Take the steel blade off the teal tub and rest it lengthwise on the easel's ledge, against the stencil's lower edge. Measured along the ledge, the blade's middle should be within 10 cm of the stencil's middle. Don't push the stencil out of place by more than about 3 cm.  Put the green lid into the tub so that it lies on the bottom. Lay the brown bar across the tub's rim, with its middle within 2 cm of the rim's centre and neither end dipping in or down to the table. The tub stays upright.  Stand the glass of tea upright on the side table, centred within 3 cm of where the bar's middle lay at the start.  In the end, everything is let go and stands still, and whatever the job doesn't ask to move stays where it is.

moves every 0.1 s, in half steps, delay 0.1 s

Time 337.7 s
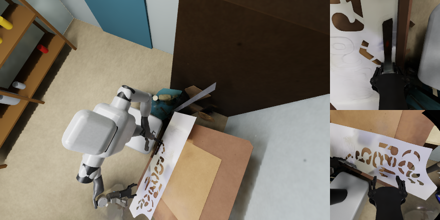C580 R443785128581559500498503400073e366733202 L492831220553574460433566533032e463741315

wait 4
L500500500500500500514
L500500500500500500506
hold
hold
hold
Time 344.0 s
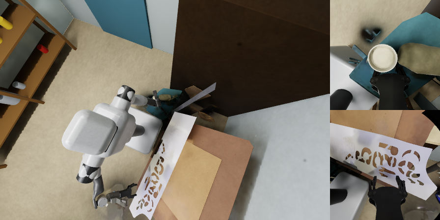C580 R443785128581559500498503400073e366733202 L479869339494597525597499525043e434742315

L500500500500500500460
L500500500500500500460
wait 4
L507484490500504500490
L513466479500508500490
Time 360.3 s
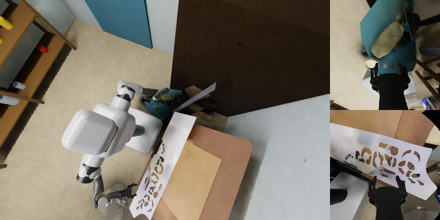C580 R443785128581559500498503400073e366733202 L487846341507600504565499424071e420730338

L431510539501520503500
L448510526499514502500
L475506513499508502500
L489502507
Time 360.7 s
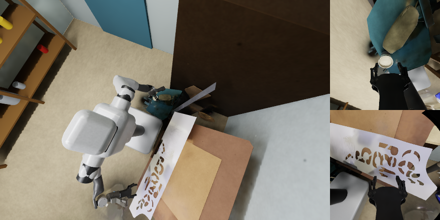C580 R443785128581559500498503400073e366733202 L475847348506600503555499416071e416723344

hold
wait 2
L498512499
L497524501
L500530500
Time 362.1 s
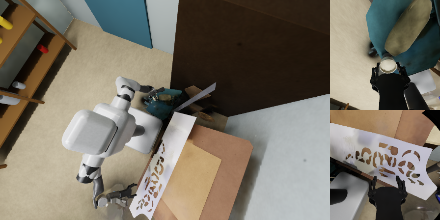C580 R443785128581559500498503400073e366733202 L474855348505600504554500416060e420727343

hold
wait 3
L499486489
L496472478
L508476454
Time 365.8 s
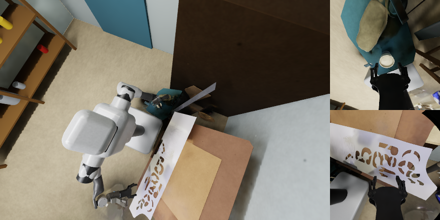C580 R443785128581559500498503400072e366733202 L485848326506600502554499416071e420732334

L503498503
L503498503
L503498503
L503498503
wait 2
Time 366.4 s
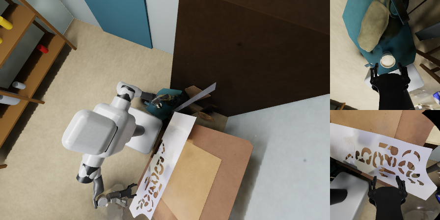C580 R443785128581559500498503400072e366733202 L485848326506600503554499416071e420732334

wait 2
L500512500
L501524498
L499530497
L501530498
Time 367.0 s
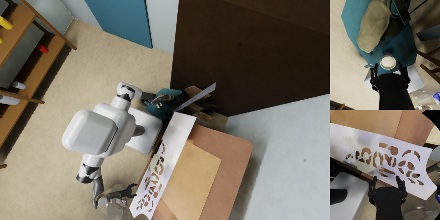C580 R443785128581559500498503400072e366733202 L485851326507600503554498416071e421732334

L501526498
L501522498
L501512498499500502460
L501504498499500502460
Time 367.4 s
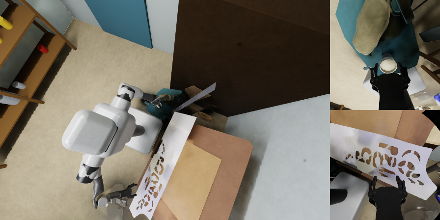C580 R443785128581559500498503400072e366733202 L486855326507600503554498416066e424734333

L501500498500500500460
L499500497500500500460
L499502497500500500460
hold
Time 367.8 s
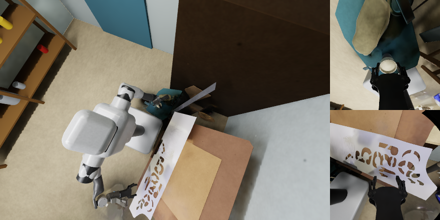C580 R443785128581559500498503400072e366733202 L486855326507600503554499416060e424734333

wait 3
L501486496
L506470494
L529476473
L547490458
L558498442
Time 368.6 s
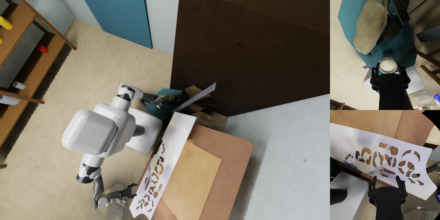C580 R443785128581559500498503400072e366733202 L489852323506600503554500416060e424734332

L557500444
L547500456
L538500466
L518500483
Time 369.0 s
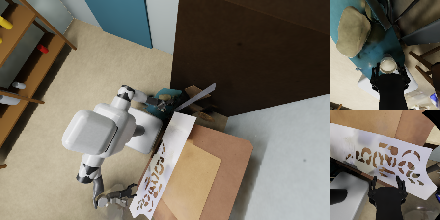C580 R443785128581559500498503400072e366733202 L499852314507600503554499416060e431739326

L507500492
hold
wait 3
L500508500
L500518500
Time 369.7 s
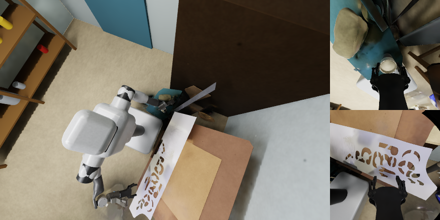C580 R443785128581559500498503400072e366733202 L500852312506600503554499416060e432739325

L500518500
L502512501
L504504501500500500514
L504500501500500500513
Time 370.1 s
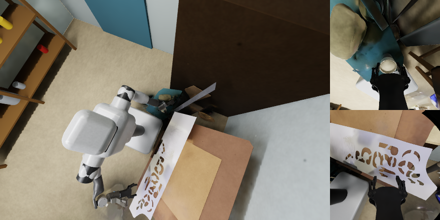C580 R443785128581559500498503400072e366733202 L500855312506600502554499416060e434740324

L502500501500500500511
L499500502
hold
hold
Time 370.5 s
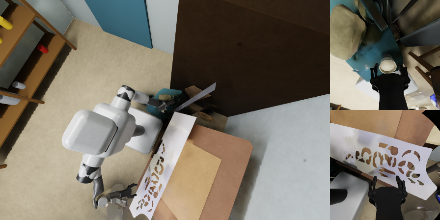C580 R443785128581559500498503400072e366733202 L500855312506600502554499416071e434740325

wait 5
L500480500
L500462500
L498442506501500496500
L489434509502500494500
L480428517504500493500
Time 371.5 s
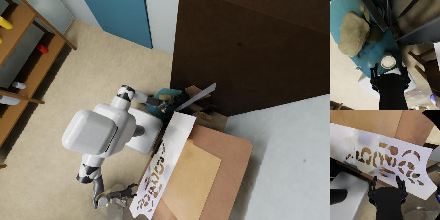C580 R443785128581559500498503400072e366733202 L500846313507600503554499416071e429738326

L475424521504500493500
L478440516502498492500
L485458514502498494500
L492478506
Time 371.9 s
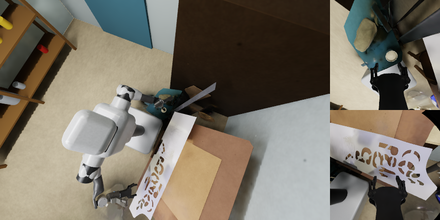C580 R443785128581559500498503400072e366733202 L495833317512599506554499416071e418733330

L497492501
hold
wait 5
L502500480499508496500
L502500459499516491500
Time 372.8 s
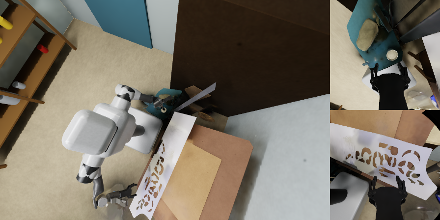C580 R443785128581559500498503400072e366733202 L495831317513599506553498415071e416732330

L500500427495528488500
L502498406497536484500
L500498391496540480500
L498498384496542480500
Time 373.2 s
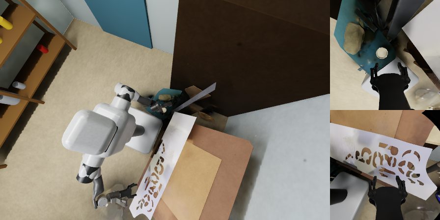C580 R443785128581559500498503400072e366733202 L496831302525597501534492406071e416731332

L496498386498544479500
L501496383499542477500
L498500384501540475500
L500500385501540475500
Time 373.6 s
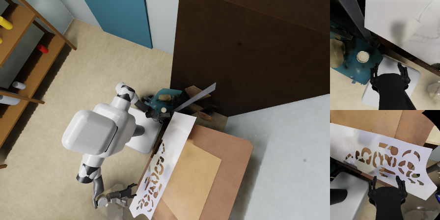C580 R443785128581559500498503400072e366733202 L497830279540591491503489401071e418732332

L498500384504540474500
L502498385506540473500e524524463
L499498389506536475500e523524459
L500498399505530476500
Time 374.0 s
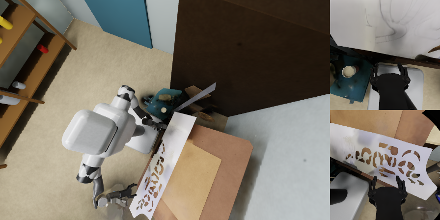C580 R443785128581559500498503400072e366733202 L497830256553582481473495404071e423736328

L500500427505522483500
L501500448504516489500
L503500476502508494500
L500500492
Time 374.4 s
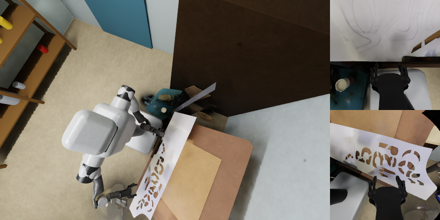C580 R443785128581559500498503400072e366733202 L497829243559577475459502409071e427739322

hold
hold
L503502497
L506504495
L508504496
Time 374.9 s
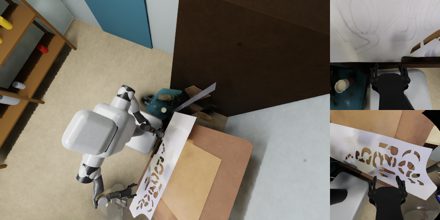C580 R443785128581559500498503400072e366733202 L497830242559577475458502409071e427739322

L506504495
L505502497
L505502497
L508504496
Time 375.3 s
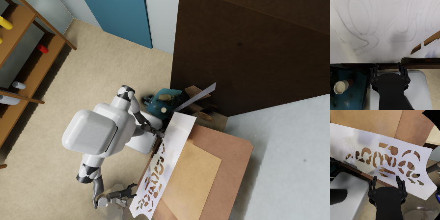C580 R443785128581559500498503400072e366733202 L498830241559577475458502409071e428740321

L508504496e518504502
L508504496e518504502
L507502498
L504502499
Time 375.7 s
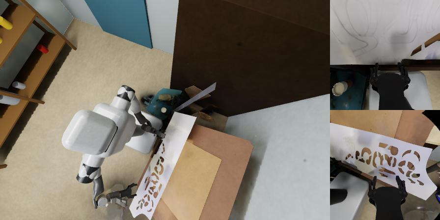C580 R443785128581559500498503400072e366733202 L499831240559577475458502409071e431740320

L504502499
L503504499
L503504499
L503504499
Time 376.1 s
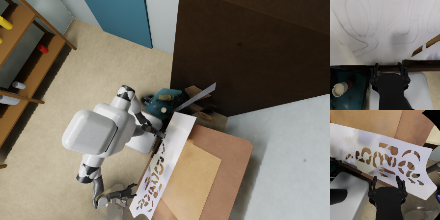C580 R443785128581559500498503400072e366733202 L500832240559577475458502409071e431741320

L503502497
L503502497e514502502
L505502497e516502503
L506502502
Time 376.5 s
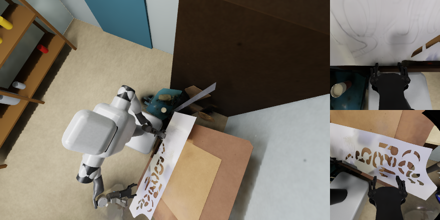C580 R443785128581559500498503400072e366733202 L500832240559577475459502409071e432741320

L504504501
L502504501
L504504499
L500500500
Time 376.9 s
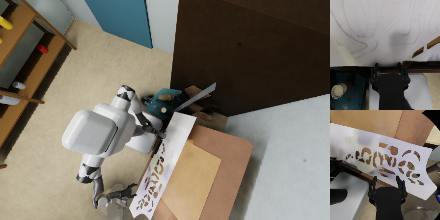C580 R443785128581559500498503400072e366733202 L501833240559577475458502409071e434741320

hold
L500498500
L499498502
hold
L499500504
L499500504
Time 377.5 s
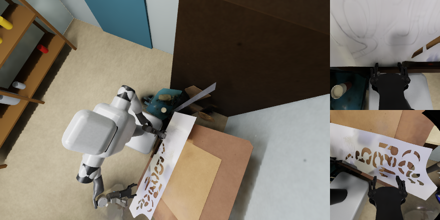C580 R443785128581559500498503400072e366733202 L501832240559577475458502409071e434741320

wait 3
L498500499
L495500494
L495500494
L494500492
L494502492
L495502490
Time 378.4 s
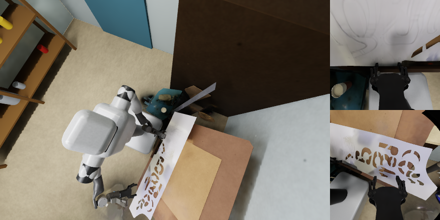C580 R443785128581559500498503400072e366733202 L500832239559577475458502409071e433741320

L497500491
L499498491
L497498489e511502499
L497498489e513502498
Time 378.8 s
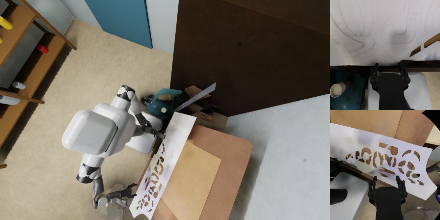C580 R443785128581559500498503400072e366733202 L499832238559577475459502409071e433741319

L500498492
L500500494
L498500493
L497500491
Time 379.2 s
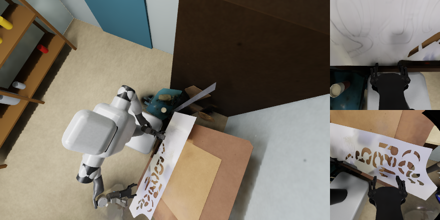C580 R443785128581559500498503400072e366733202 L499832237559577475458502409071e434742318

L497500489
L499500489
L500500500
L500500500
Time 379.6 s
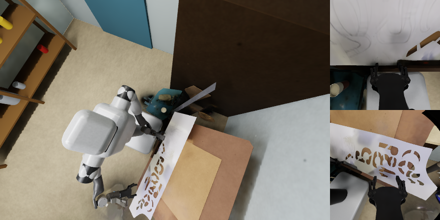C580 R443785128581559500498503400072e366733202 L498833236559577475458502409071e434742318

hold
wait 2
L501496503
L502494507
L503494509
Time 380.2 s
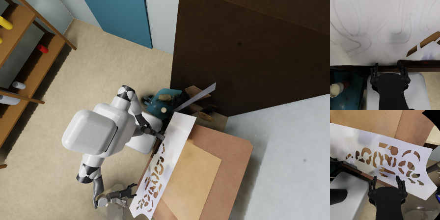C580 R443785128581559500498503400072e366733202 L498832236559577475458502409071e434742318

L503498509
L504498508
L504498508
L503498505
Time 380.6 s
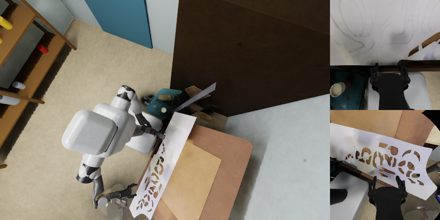C580 R443785128581559500498503400072e366733202 L499832238559577475458502409071e434741320

L503500505
L505500506
L505500506
L503500503
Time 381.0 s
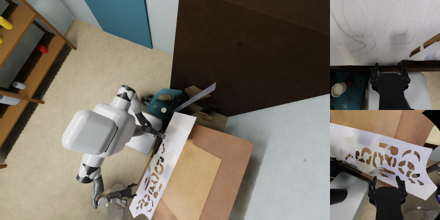C580 R443785128581559500498503400072e366733202 L500831239559577475458502409071e434741320

L502502501
L503502499
L504502499e513502500
L505502497e515502500
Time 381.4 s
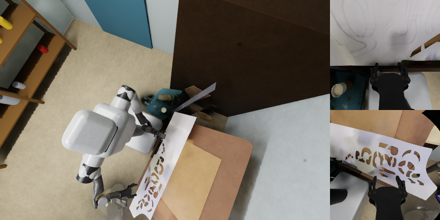C580 R443785128581559500498503400072e366733202 L500832239559577475458502409071e435741321

L505502497
L503504497
L503504499
hold
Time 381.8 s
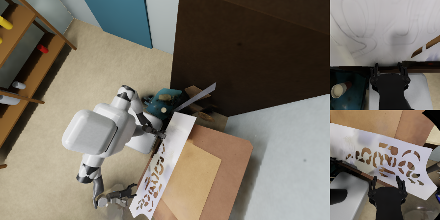C580 R443785128581559500498503400072e366733202 L501832239559577475458502409071e436741321

hold
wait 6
L500500494
L497500489
L499498489
